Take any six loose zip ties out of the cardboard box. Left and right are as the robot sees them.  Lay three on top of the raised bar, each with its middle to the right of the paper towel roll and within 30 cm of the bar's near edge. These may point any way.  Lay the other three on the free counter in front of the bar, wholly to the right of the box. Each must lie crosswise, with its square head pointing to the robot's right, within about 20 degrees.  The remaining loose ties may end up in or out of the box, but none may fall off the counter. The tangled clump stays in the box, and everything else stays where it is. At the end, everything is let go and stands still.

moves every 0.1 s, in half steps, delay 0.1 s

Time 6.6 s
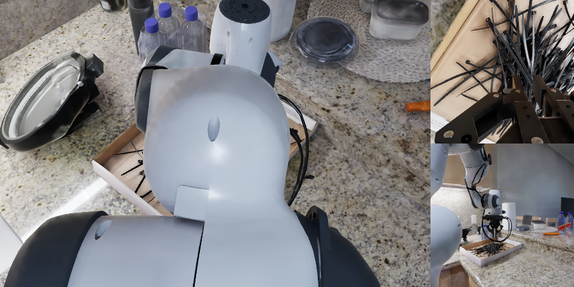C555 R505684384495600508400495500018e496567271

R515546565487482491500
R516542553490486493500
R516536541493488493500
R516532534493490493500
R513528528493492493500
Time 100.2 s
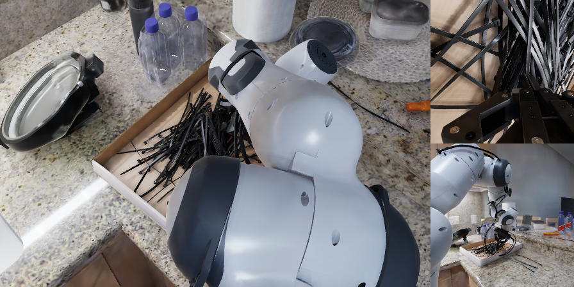C555 R505706405455586522413452512004e515589290

hold
R498500496
R501496506500488500497
R505490515500478500497
R511482524498474492497
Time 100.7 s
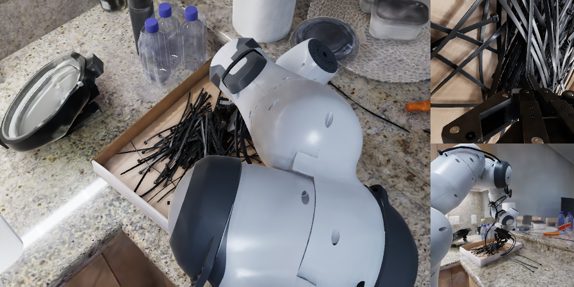C555 R504705406453586521414450509004e515590291

R519478529498476482497
R521476523496486466497
R518472516494494453497
R515468507493502448497
R516460501495508442497
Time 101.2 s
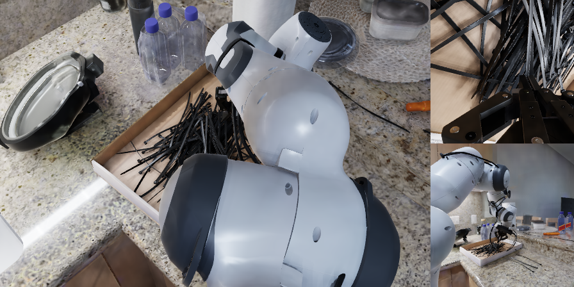C555 R505702411464592515407464499004e511592293

R524450496498512441497
R530444491499512440497
R538434482501504451497
R545428472503498462497
R555420459504490476497
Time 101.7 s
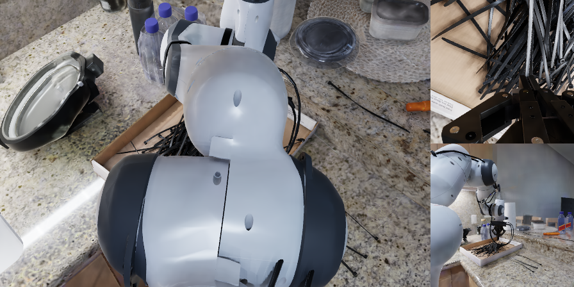C555 R506694413492599513400492500004e500588293

R564416449503484485497
R565414440499478490497
R561414435498476492497
R549424439497478493497
R536436445498482496497
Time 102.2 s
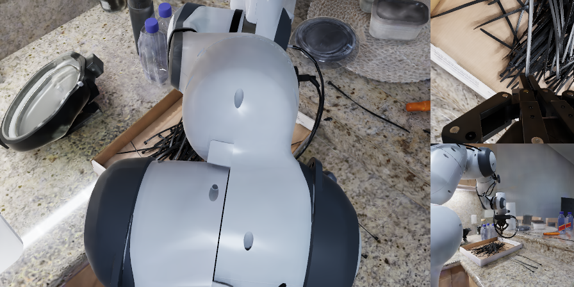C555 R516681410497599515401499489004e500581287

R519460453499488497497
R508478462498492499497
R500490467
R498494470
R499494473
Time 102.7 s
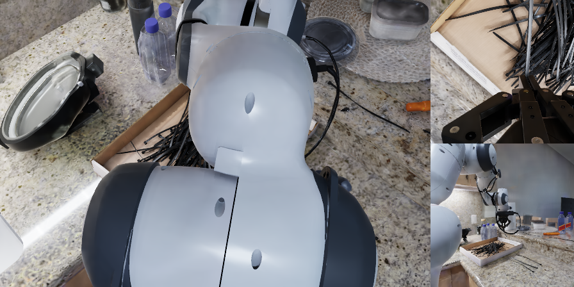C555 R520675407497599514402500483004e501577283

R500492474
R502490475
R503492481
R503496488
R500500496
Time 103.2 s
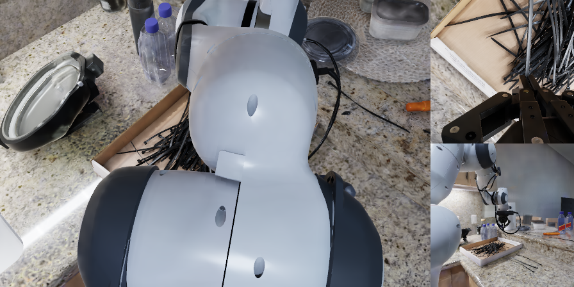C555 R519674404497599514402499482004e501576281

hold
R503504507
R505504508
R505502508
R503502509
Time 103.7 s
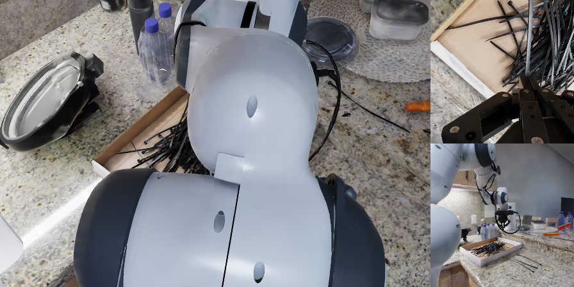C555 R519674402497599513402499482004e501575280

R503502509
R503502509
R502502508
R503504507
R501504506
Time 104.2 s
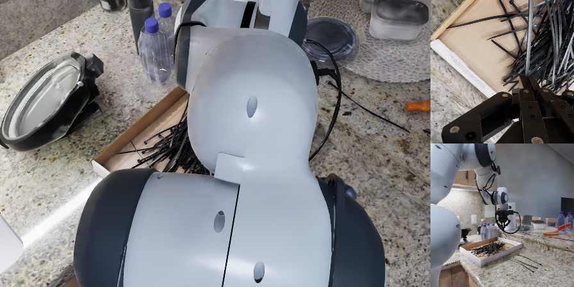C555 R519674403497599514402500482004e501575280

R501504506
R501504506
R501502506
R502500504
R501498503
